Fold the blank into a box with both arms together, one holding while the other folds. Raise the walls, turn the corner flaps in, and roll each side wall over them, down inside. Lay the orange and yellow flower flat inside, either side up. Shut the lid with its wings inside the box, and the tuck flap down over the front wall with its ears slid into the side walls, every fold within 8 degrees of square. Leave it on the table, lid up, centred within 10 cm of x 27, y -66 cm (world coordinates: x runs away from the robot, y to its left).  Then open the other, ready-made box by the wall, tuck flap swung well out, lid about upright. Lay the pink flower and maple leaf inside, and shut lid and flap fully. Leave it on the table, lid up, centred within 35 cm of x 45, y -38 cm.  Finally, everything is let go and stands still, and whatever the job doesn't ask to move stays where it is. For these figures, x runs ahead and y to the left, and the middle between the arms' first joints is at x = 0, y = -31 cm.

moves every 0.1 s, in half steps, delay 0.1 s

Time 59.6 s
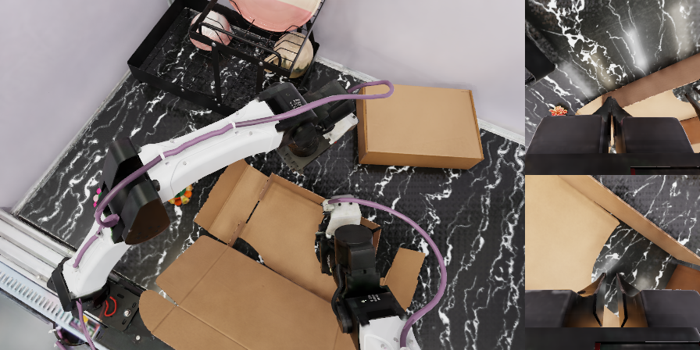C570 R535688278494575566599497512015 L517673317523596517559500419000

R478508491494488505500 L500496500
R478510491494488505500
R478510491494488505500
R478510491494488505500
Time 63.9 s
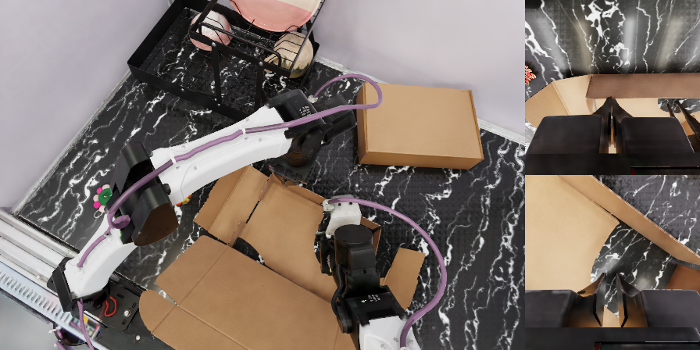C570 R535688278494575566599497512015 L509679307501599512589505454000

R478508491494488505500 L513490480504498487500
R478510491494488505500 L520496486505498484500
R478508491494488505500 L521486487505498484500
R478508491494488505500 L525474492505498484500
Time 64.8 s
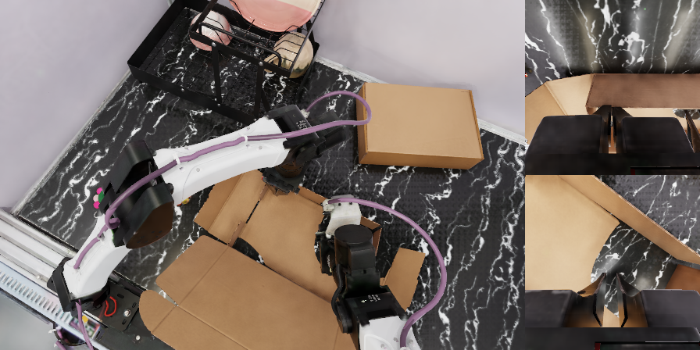C570 R535688278494575566599497512015 L507684306500599512588506453000

R478508491494488505500 L533462513505498484500
R478510491494488505500 L530472510503498487500
R478508491494488505500 L523482506501498493500
R478510491494488505500 L519488506
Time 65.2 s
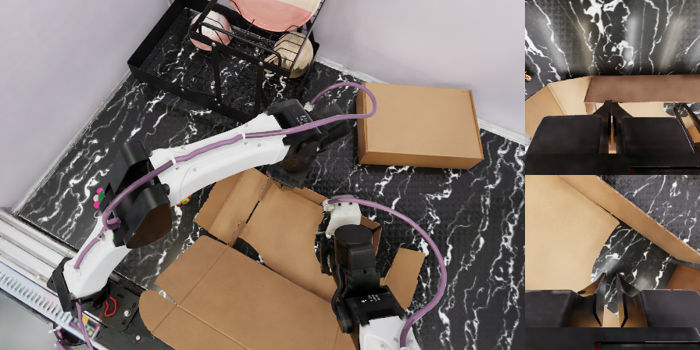C570 R535688278494575566599497512015 L511680308504599514588503453000

R479508490494488505500 L515488504
R479508490494488505500 L510488502
R478510491494488505500 L509486500
R478510491494488505500 L509484500499498494500
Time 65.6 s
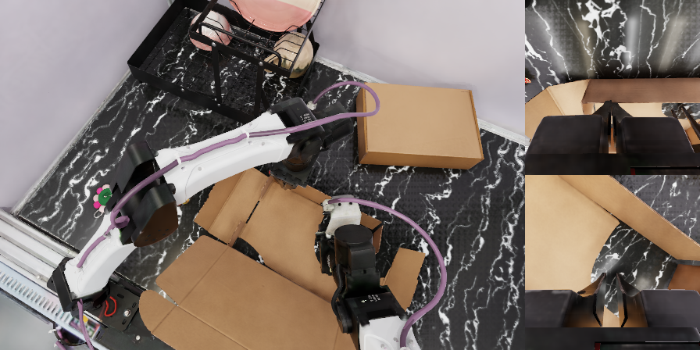C570 R535688278494575566599497512015 L512681309504599514589503454000

R478510491494488505500 L509484500499498494500
R479508490494488505500 L509484500499498494500
R478508491494488505500 L508486498499498494500
R478510491494488505500 L509490496
R478508491494488505500 L506492495
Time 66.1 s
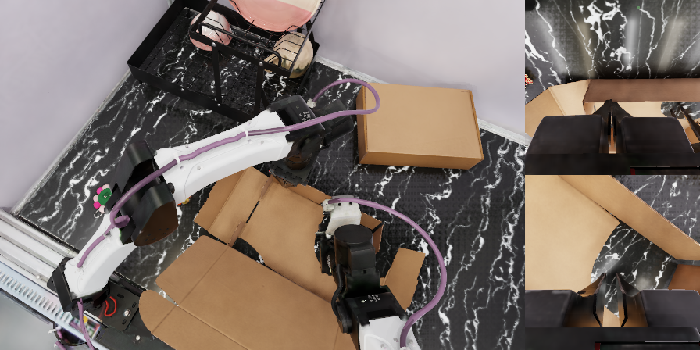C570 R535688278494575566599497512015 L512680310505599514589502454000

R478508491494488505500 L506492495
R478508491494488505500 L506492495
R479510490494488505500 L505492497
R479510490494488505500 L504492498
R478508491494488505500 L504492498
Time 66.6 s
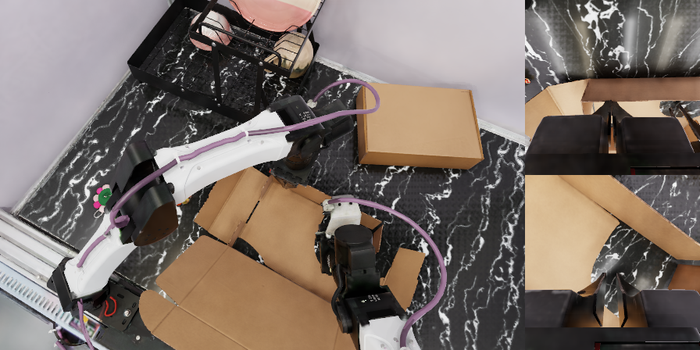C570 R535688278494575566599497512015 L512680309505599513589501454000

R478508491494488505500 L503492501
R478508491494488505500 L503494501
R478508491494488505500 L503494501
R479510490494488505500 L503492501
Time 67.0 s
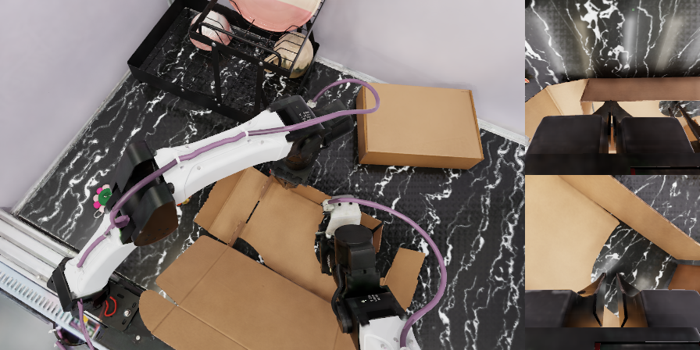C570 R535688278494575566599497512015 L513680309506599513589501455000

R479508490494488505500 L503494501
R478508491494488505500 L503494501
R478508491494488505500 L503494501
R478508491494488505500 L503494501
R479508490494488505500 L502494499
R479508490494488505500 L500494500
R478508491494488505500 L500496500
R478508491494488505500
R477510489494488505500
R478508491494488505500 L497506499
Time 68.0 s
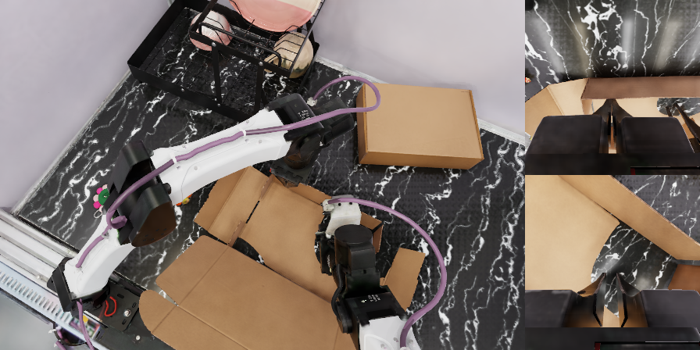C570 R535688278494575566599497512015 L513679309507599514589500455000

R479508490494488505500 L497506499
R478508491494488505500 L474468488501502502540
R478508491494488505500 L452432479501500502540
R478508491494488505500 L425426470499502503540
R478508491494488505500 L409434470499502503540
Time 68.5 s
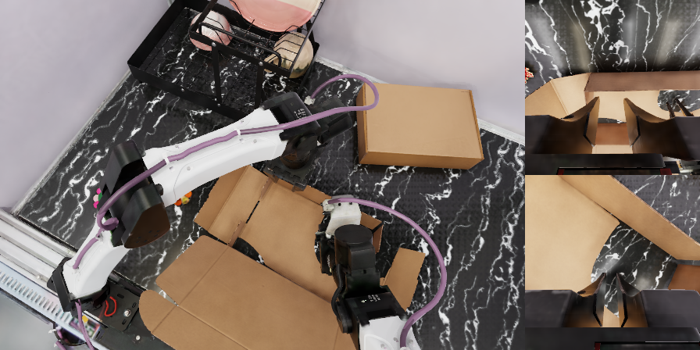C570 R535688278494575566599497512015 L511674308508599515589499455039

R478508491494488505500 L397464469496502506540
R478510491494488505500 L419496480496502509529
R478508491494488505500 L422510492497504508507
R479508490494488505500 L423514498498506505500
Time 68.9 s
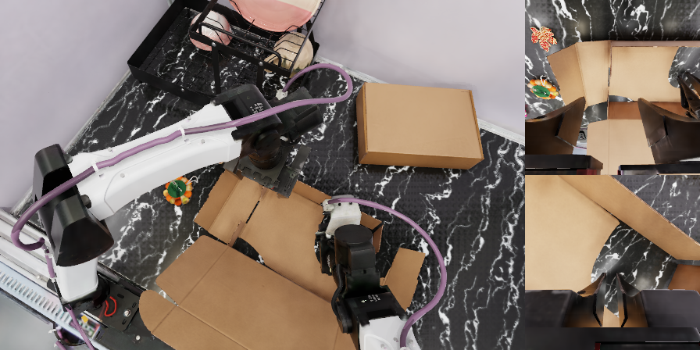C570 R535688278494575566599497512015 L498663303509598515590499456082

R478508491494488505500 L425514497496506506500
R478508491494488505500 L420506506497506504500
R478508491494488505500 L426508512499508503500
R477508489494488505500 L436518507497508504500
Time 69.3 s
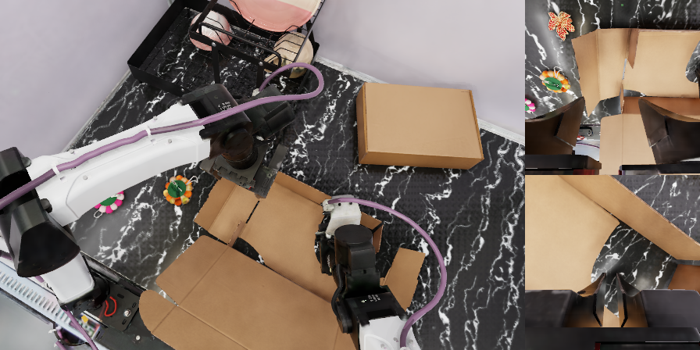C570 R535688278494575566599497512015 L487663303508598516590499457083

R478508491494488505500 L457538504496508504500
R479510490494488505500 L485552501497510504500
R478508491494488505500 L494562496496510504500
R478508491494488505500 L496560497496508504500
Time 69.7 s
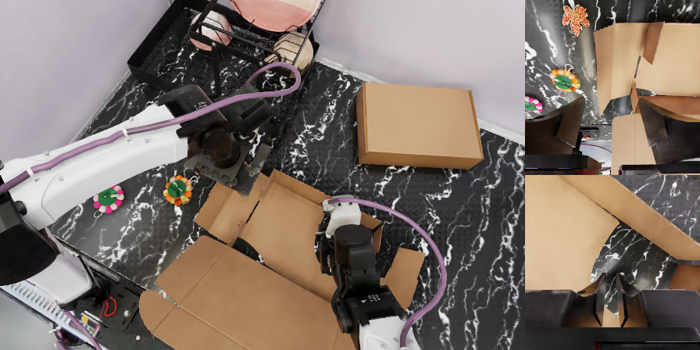C570 R535688278494575566599497512015 L480666304508598516590500456083

R479508490494488505500 L497546499497506504500
R479508490494488505500 L497544499497506504500
R478508491494488505500 L496544497496506504500
R478508491494488505500 L494546496494506505500
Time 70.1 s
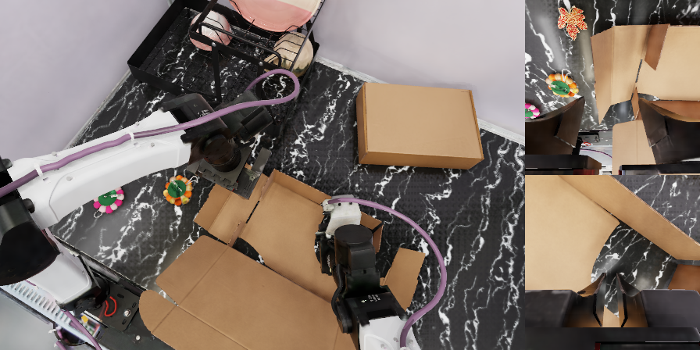C570 R535688278494575566599497512015 L481669304509598516590499456083

R478508491494488505500 L494546496495506507500
R479510488494488505500 L493548495495506507500
R478510491494488505500 L490548494495506507500
R478508491494488505500 L490546494493506508500
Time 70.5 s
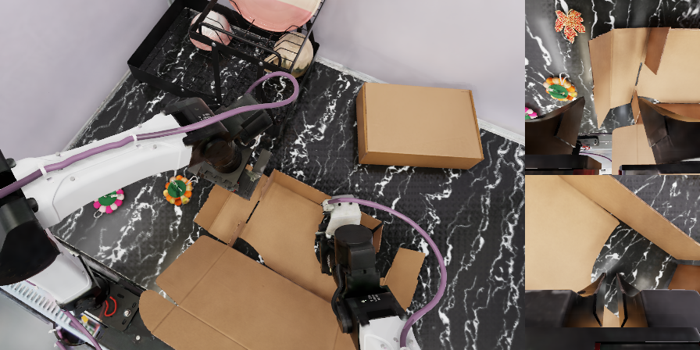C570 R535688278494575566599497512015 L481671305510598517590498455083

R479508490494488505500 L490538494493506508500
R478508491494488505500 L491534496493506508500
R478508491494488505500 L490534494493506508500
R479510488494488505500 L490534494493506508500
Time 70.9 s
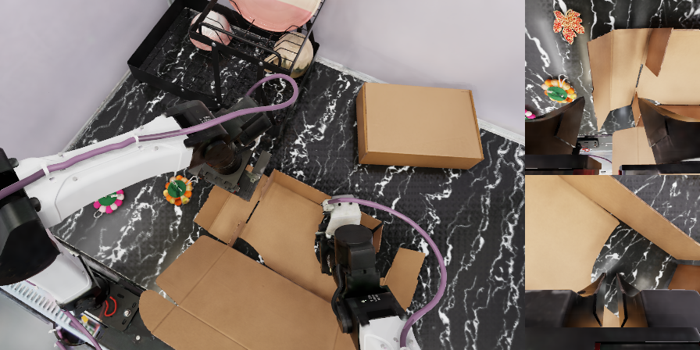C570 R535688278494575566599497512015 L481672305510598517589498455083

R478508491494488505500 L489534492493506508500
R478508491494488505500 L489532492493504508500
R478508491494488505500 L490526494493502508500
R479508490494488505500 L495514498496502504500
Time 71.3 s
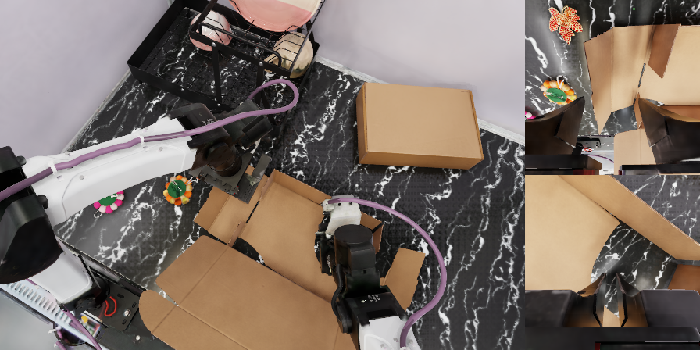C570 R535688278494575566599497512015 L480676304508599514588500453083

R478508491494488505500
R477508489494488505500 L498496501
R478508491494488505500 L500494500
R478510491494488505500 L500496500
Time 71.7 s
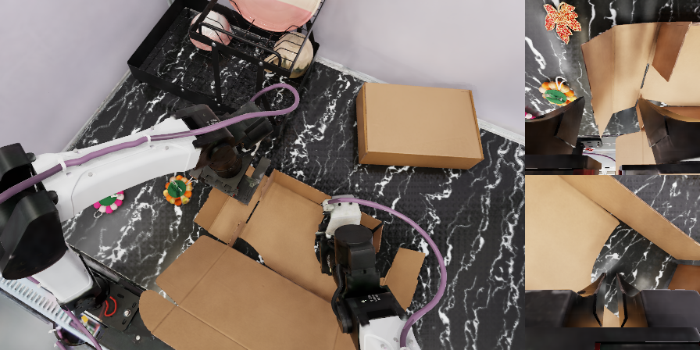C570 R535688278494575566599497512015 L480677304507599513588500453083

R479508490494488505500 L500496500
R478508491494488505500 L500496500
R477510489494488505500 L500496500
R478508491494488505500 L500496500
R479508490494488505500 L500496500
R478508491494488505500 L500496500
R478508491494488505500 L500496500
R479510490494488505500 L500496500
R478508491494488505500 L500496500
R478508491494488505500 L500496500
R478508491494488505500 L500496500
R478508491494488505500 L501496502
R479508490494488505500 L503496501502498499460
R479510490494488505500 L505498502502498499460
R478508491494488505500 L505498502502500499460
R478508491494488505500 L505498502502500499460
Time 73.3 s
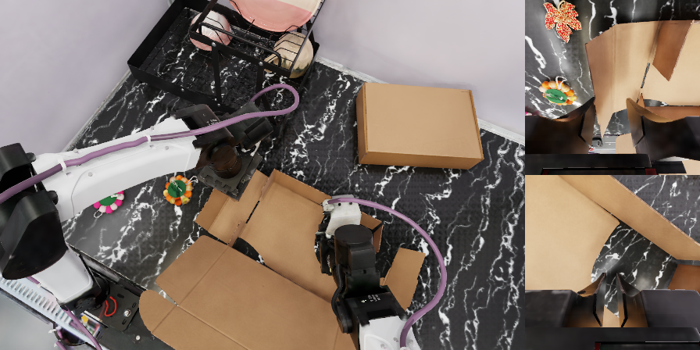C570 R535688278494575566599497512015 L479677304507599513588500453043

R478508491494488505500 L508498503502500499460
R478508491494488505500 L508500503502500499476
R478510491494488505500 L513500503
R479510488494488505500 L514500502
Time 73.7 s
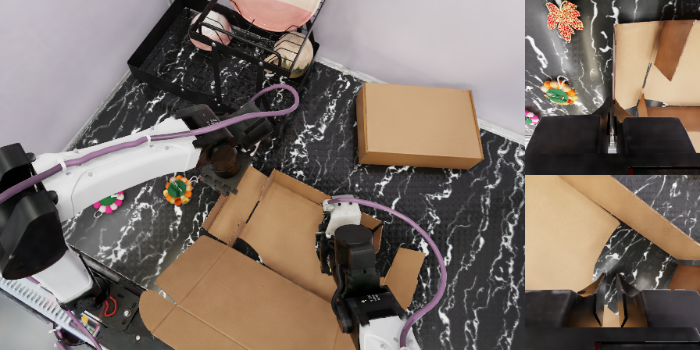C570 R535688278494574566599497512015 L479677304506599514588501453001

R479508490494488505500 L525482496
R479508490494488505500 L536462491
R479510488494488505500 L548452485
R479510488494488505500 L555454479
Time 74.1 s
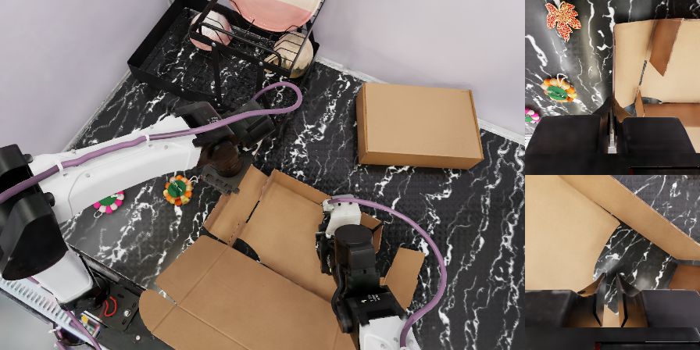C570 R535688278494574567599497512015 L482672302508599513588500452001

R479510488494488505500 L547474483
R479510488494488505500 L536488491
R479510488494488505500 L525496496
R479508488494488505500 L521498498504496503500
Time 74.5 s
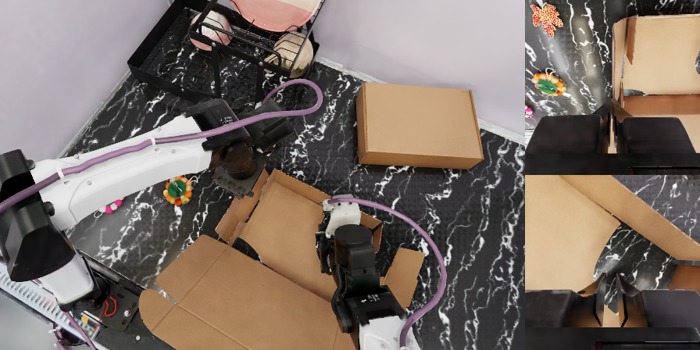C570 R535688278494574567599497512015 L488668299509599513587498452001

R480510487494488505500 L521498498504496503500
R480510487494490505500 L521498498504496503500
R480510487494490505500 L520498499504496503500
R482510487494490505500 L514500502504496503500
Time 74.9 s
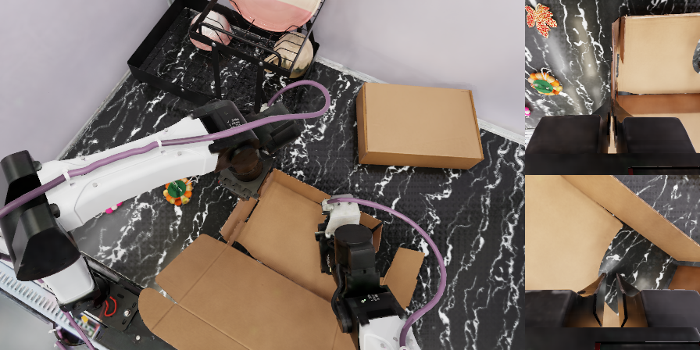C570 R534688278493574567599497513015 L490667298509599512587498451001

R482510487494490505500 L511502504504496503500
R482510487494490505500 L509502504504496503500
R482510487494490505500 L509502504504496503500
R482510487494490505500 L507502505504496503500
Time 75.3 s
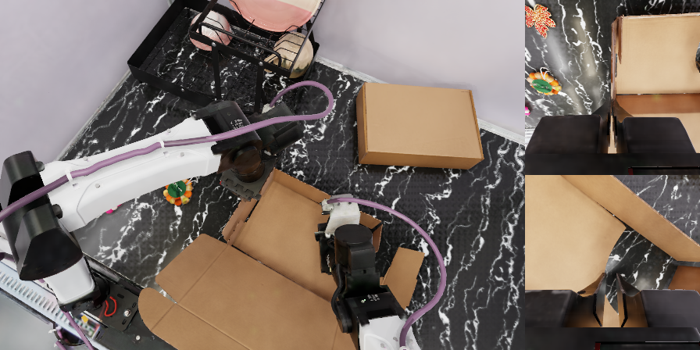C570 R534688278493574567599497513015 L491667298508599513587499451001

R482510487494490505500 L507502505
R482510487493490504500 L507502505
R482510487493490504500 L504502504
R482510487494492505500 L504502504
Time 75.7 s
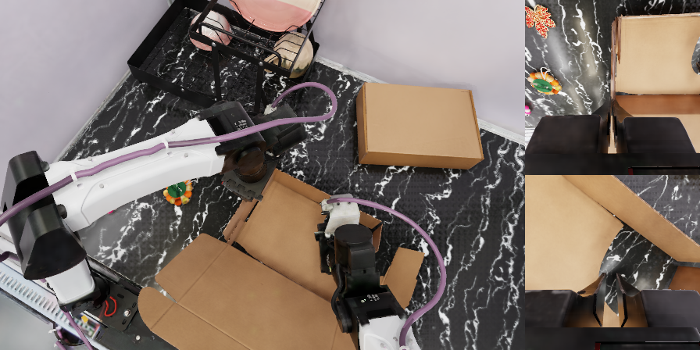C570 R534688278493574567599497514015 L491667298507599513587501451001

R484510486494492505500 L503500505
R484510486494492505500 L504500504
R484510486494492505500 L504500504
R484510486493492504500 L504500503
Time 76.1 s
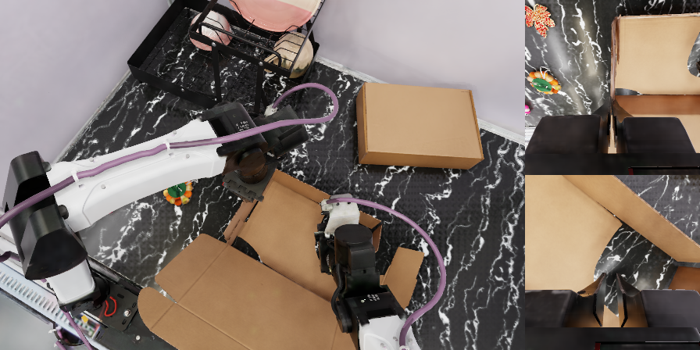C570 R534688278493574567599497514015 L491667298507599513588501452001

R484510486494492505500 L502500504
R484510486494492505500 L502500504
R484510486494492505500 L502500504
R484510486494492505500 L502500504
R484510486494494505500 L502500504
R484510486494494505500 L502500504
R484510486494494505500 L502500504
R484510486492494506500 L502500504
R484510486492494506500 L502500504
R484510486494494505500 L502500504
R484510486494494505500 L502500504
R484508486494494505500 L502500504
R484510486492494506500 L500504504500500500540
R484510486494494505500 L498508505500500500540
R484510486494494505500 L495510503500502500540
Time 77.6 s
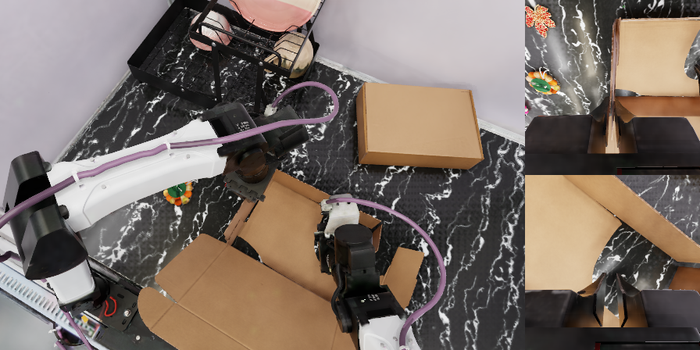C570 R534688278493574567599497514015 L493667299508598517589500455038

R484510486494494505500 L485514492496506504521
R484510486492494506500 L486544480492508506516
R484508486494494505500 L488574472489510510508
R484508486494494505500 L484576468488512513500
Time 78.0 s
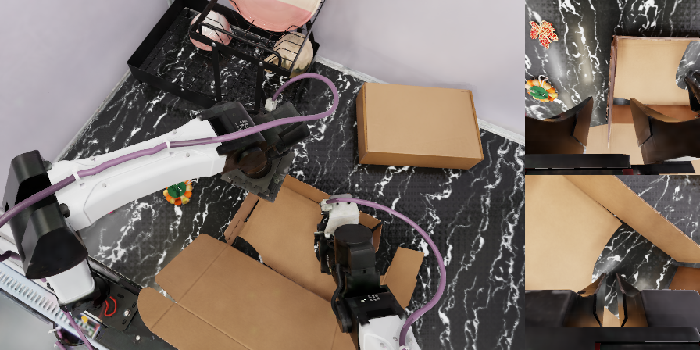C570 R534688278493574567599497514015 L495668301511597519590499457057

R484510486494494505500 L503558461489512510500
R484510486492494506500 L517542458489512510500
R484510486494494505500 L530534447489512510500
R484510486494494505500 L534530443488514513500
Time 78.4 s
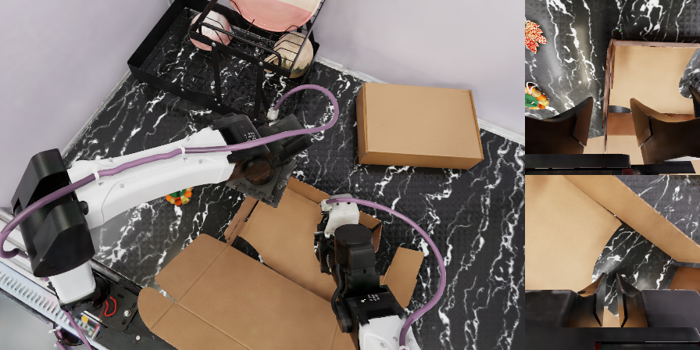C570 R534688278493574567599497514015 L497675300510598519591499458057

R484508486494494505500 L518470455489512510500
R484508486494494505500 L496414469491512509500
R484510486494494505500 L485386474489510505500
R484510486493494504500 L476386470487512506500
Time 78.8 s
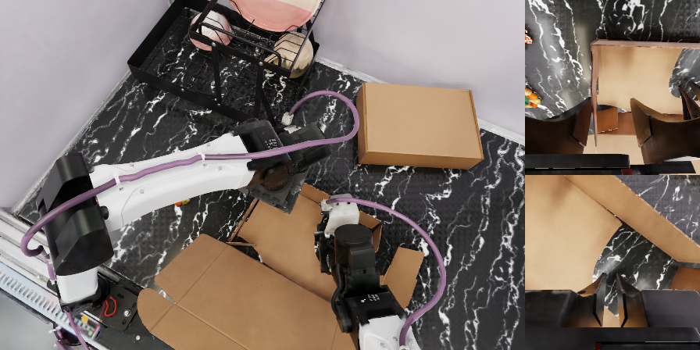C570 R534688278492574567599497514015 L503671299510597521591500458058

R487510487493494504500 L457404463485512514500
R487508487493494504500 L448414459482514518500
R488508486493494504500 L424442473482514518500
R489508487493496504500 L402478487483514520500
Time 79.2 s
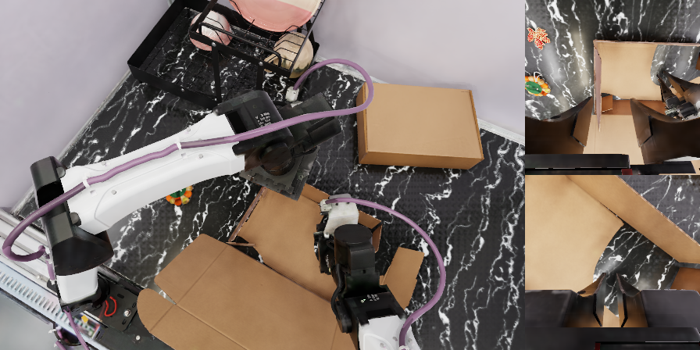C570 R533688278492574567599498515015 L505652300515596523591496458058

R489508487493496504500 L402508487479514521500
R489508487493496504500 L395506492482518518500
R491508487493496504500 L402498495485520510500
R491508487492496502500 L419498485487524509500
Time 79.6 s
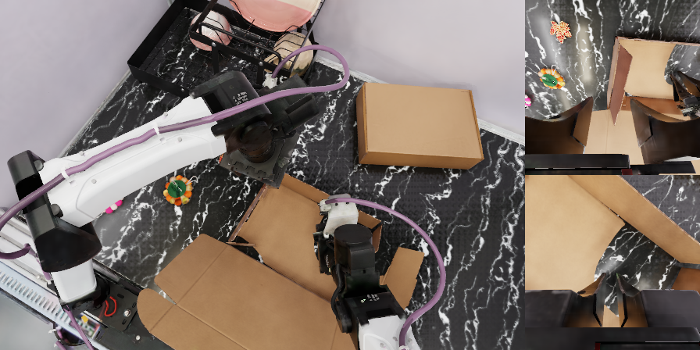C570 R533688278491574567599498516015 L494654304508597521592501462058

R492508488494496501500 L447524479487522506500
R492508488494496501500 L480554470488524504500
R494508487494496501500 L489564461486524507500
R494508487494496501500 L512556452485522505500
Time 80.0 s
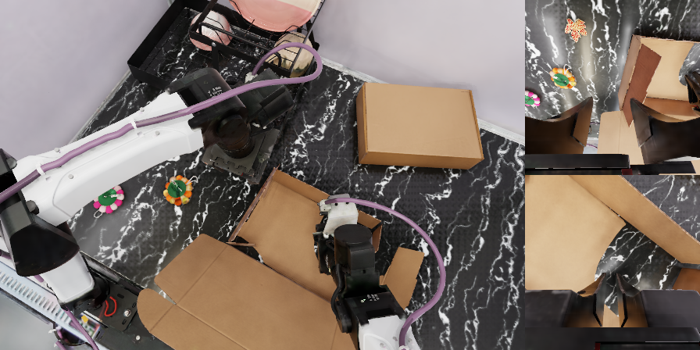C570 R533688278491574567599498516015 L487658306507598520593502462058

R494508487494496501500 L538538445487522502500
R494508487494496501500 L547548438487520502500
R494508487494496501500 L546564435486518507500
R494508487494496501500 L530578445486514507500
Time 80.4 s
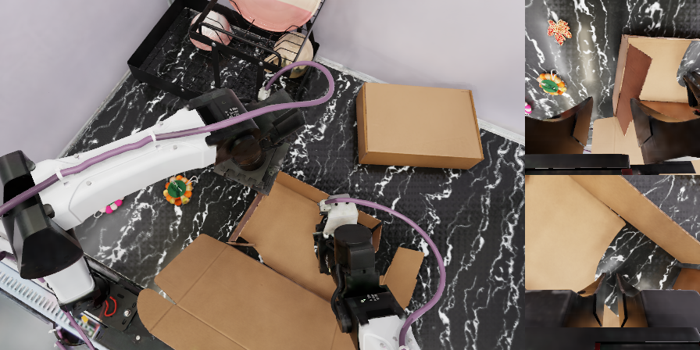C570 R533688278490574567599498516015 L495663302510597521591500458058

R494508487494498501500 L513584455485512510500
R494508487494498501500 L496572462486510512500
R494508487494498501500 L485566470487512511500
R494508487494496501500 L479562470487512511500
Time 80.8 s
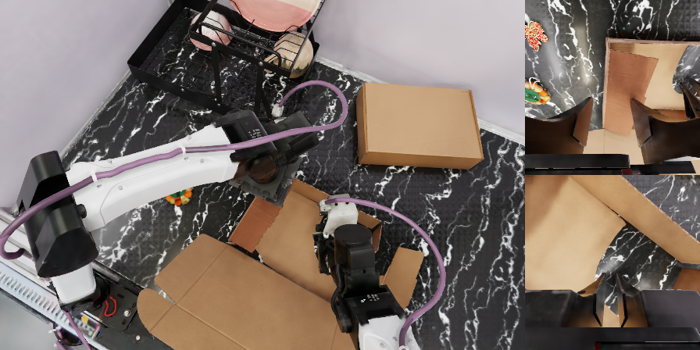C570 R533688278490574567599498516015 L498671300510597520591499458058

R494508487494498501500 L474560470487514511500
R494508487494498501500 L472552471487514511500
R494508487494498501500 L473550473487514511500
R494508487494498501500 L471554472487514511500
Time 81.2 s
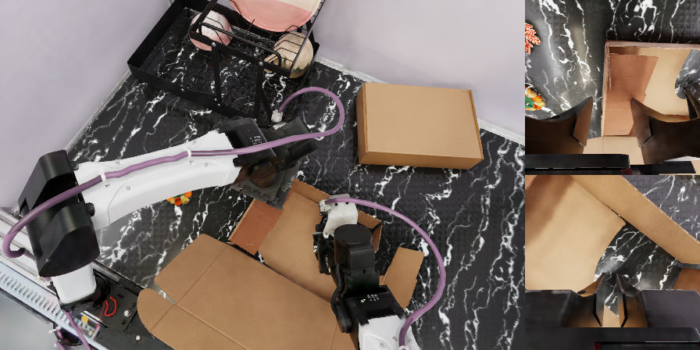C570 R533688278490574567599498516015 L498675300511597520591498458058

R494508487494498501500 L470558470487514513500
R494508487494498501500 L470562470487516513500
R494508487494498501500 L469568473486516516500
R494508487494498501500 L468570471486516516500
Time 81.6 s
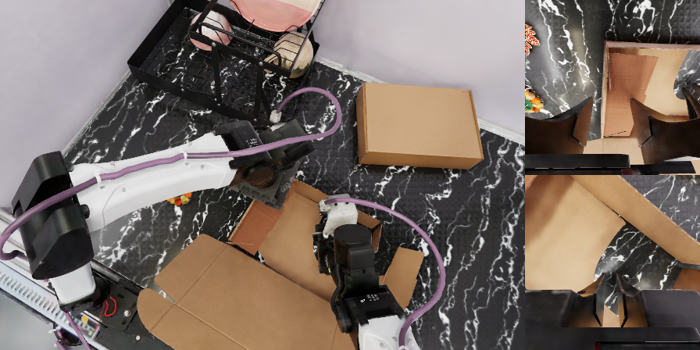C570 R533688278490574567599498516015 L498675300513597521591497458058

R494508487494498501500 L468570471485514519500
R494508487494498501500 L468570471485514519500
R494508487494498501500 L468570471485516519500
R494508487494498501500 L468570471485516519500
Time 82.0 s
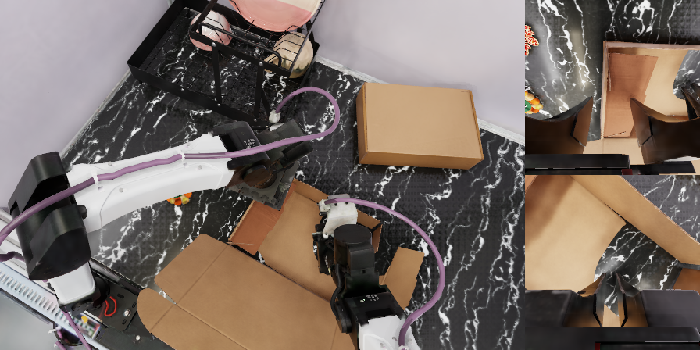C570 R533688278490574567599498516015 L498675300514597521591496459058

R495508489494498501500 L468570471485516519500
R494508487494498501500 L468570471486516521500
R495508489494498501500 L468570471486516521500
R495508489494498501500 L468570471486516521500
R495508489494498501500 L468524471486516521528
R494508487494498501500 L468476471486516521528
R494508487494498501500 L479476466485516519522
R495508489494498501500 L488478462486516516500
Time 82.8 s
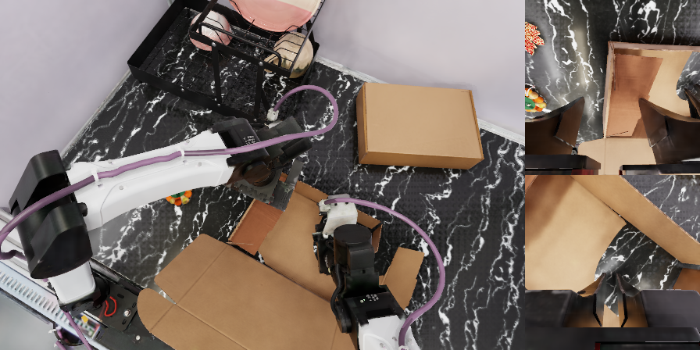C570 R533688278490574567599498516015 L498674301512597521591498459085

R496508487494498501500 L488490457486516516500
R495508489494498501500 L485506452484516517500
R495508489494498501500 L488508453484514517500
R495508489494498501500 L489508456486514516500
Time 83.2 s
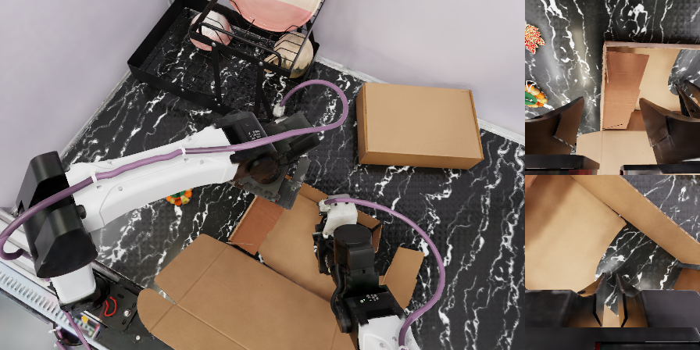C570 R533688278490574567599498516015 L500670300512597521591498458085

R494508487494498501500 L488506459487514515500
R495508489494498501500 L484508463487514515500
R495508489494498501500 L478510464487514515500
R495508489494498501500 L475510468487512515500
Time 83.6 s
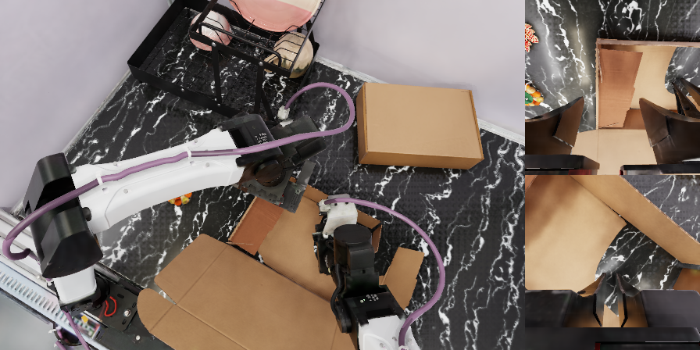C570 R533688278490574567599498516015 L501670299512597520591498458085

R494508487494498501500 L476510470487514515500
R495508489494498501500 L476510470487514515500
R494508487494498501500 L479508472488514513500
R495508489494498501500 L484506477489512510500
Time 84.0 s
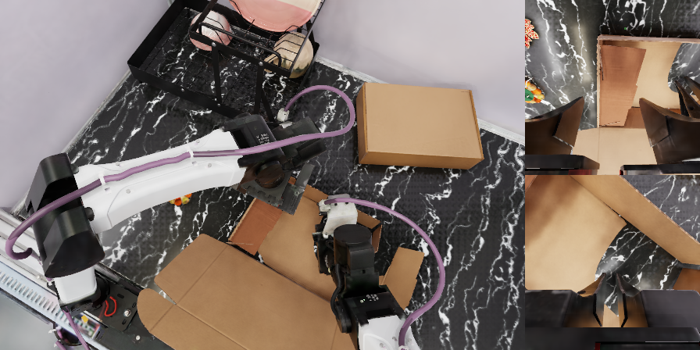C570 R533688278490574567599498516015 L500671298509598518590500457085

R495508489494498501500 L489502483493510504500
R495508489494498501500 L496500491496506502500
R495508489494498501500
R495508489494498501500
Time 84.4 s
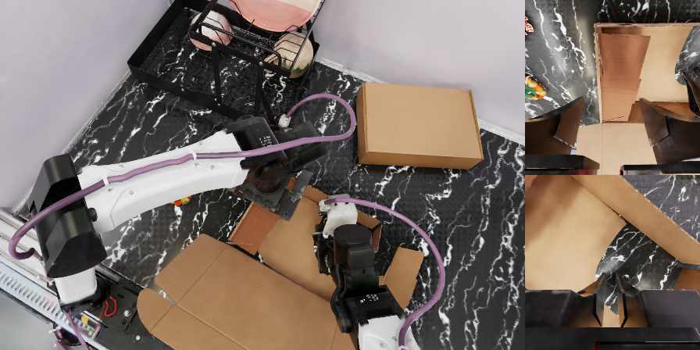C570 R533688278490574567599498516015 L498671295506599514588501453085

R494508487494498501500
R495508489494498501500
R495508489494498501500
R494508487494498501500 L511506504494500487500
R494508487494498501500 L521514507487502475500
R494508487494498501500 L520528508487502475500
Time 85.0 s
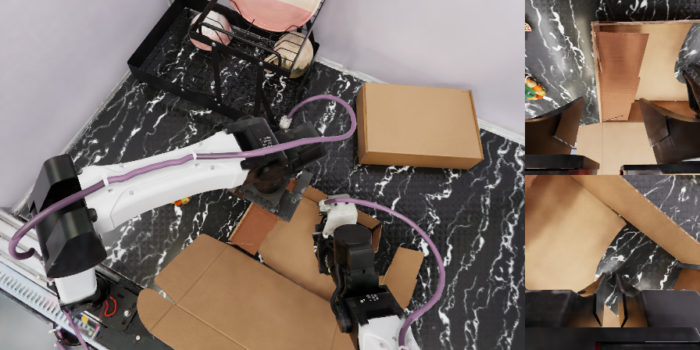C570 R533688278490574567599498516015 L500672294509599512588497452085

R494508487494498501500 L511536508491502482500
R494508487494498501500 L509532509497500486500
R495508489494498501500 L511532508501500488500
R495508489494498501500 L506522508503500492500
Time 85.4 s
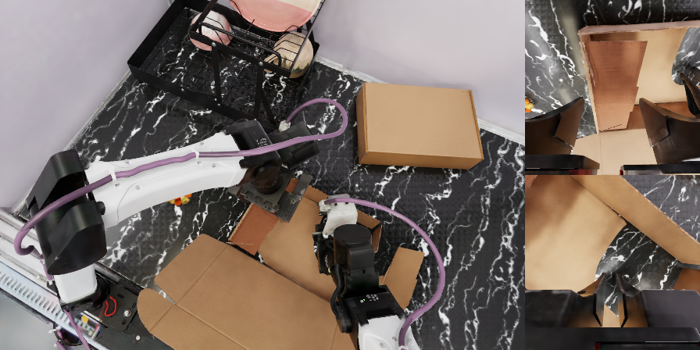C570 R533688278490574567599498516015 L500677294514599508587492452085

R494508487494498501500 L501512511504500496500
R494508487494498501500 L490496516505500502500
R494508487494498501500 L479490520507498505500
R495508489494498501500 L467478523511498513500
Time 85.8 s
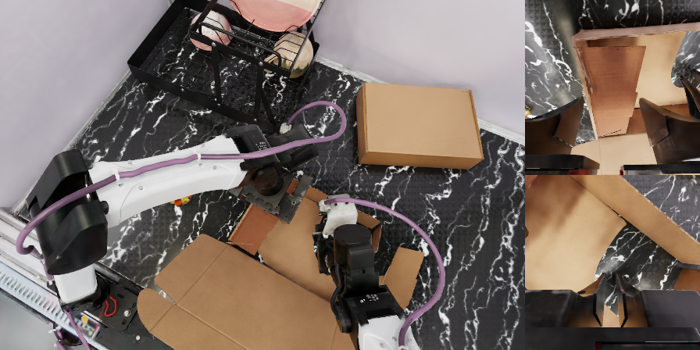C570 R533688278490574567599498516015 L501679294515599508586490451085

R495508489494498501500 L459466529513498516500
R494508487494498501500 L450456538515498517500
R494508487494498501500 L444448544515498517500
R494508487494498501500 L431454550513496513500
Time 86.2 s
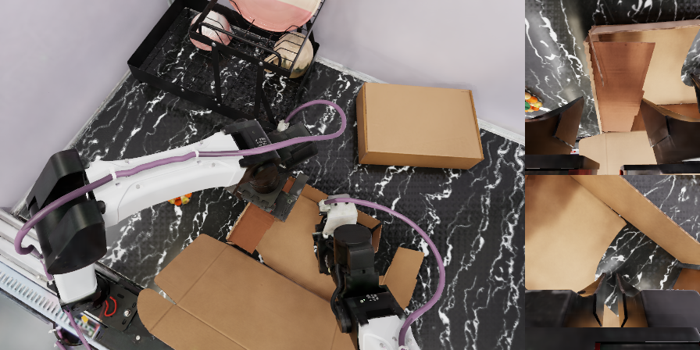C570 R533688278490574567599498516015 L497677296509599510586497450086

R494508487494498501500 L423454552511496508500
R495508489494498501500 L421462553509498500500
R496508488494498501500 L419474549506498495500
R495508489494498501500 L436490532
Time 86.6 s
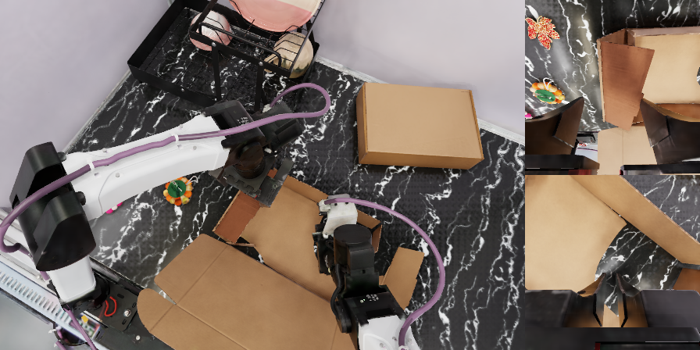C570 R533688278490574567599498516015 L486672304506599513588501452086

R495508489494498501500 L451502527
R494508487494498501500 L464506522503504496500
R494508487494498501500 L464508522
R495508489494498501500 L470502520502502495500
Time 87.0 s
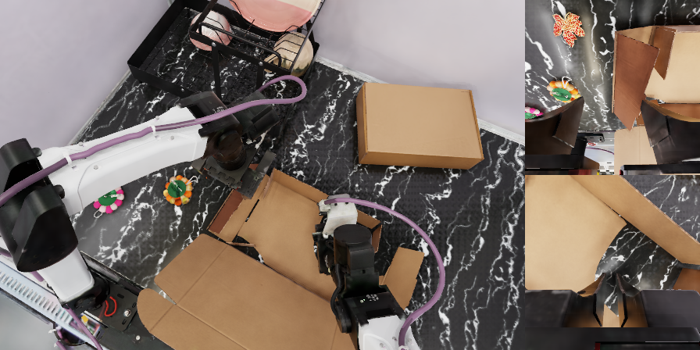C570 R533688278490574567599498516015 L480674306504599512587502451086

R494508487494498501500 L474498520504500494500
R495508489494498501500 L479498515505500493500
R496508487494498501500 L481500512504500494500
R495508489494498501500 L479502513504498496500
